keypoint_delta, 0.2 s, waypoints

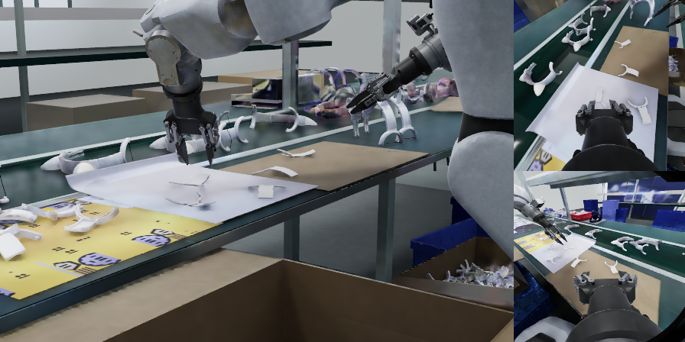R 206 203 1590, -82 57 3, 3 -1 100, 90. L -110 268 1336, 9 84 54, 98 3 -21, 45. Camera 323, 0 21 98, 100 0 0

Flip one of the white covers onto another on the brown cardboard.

R500500500500500501500500501 L494504524501501494511502497
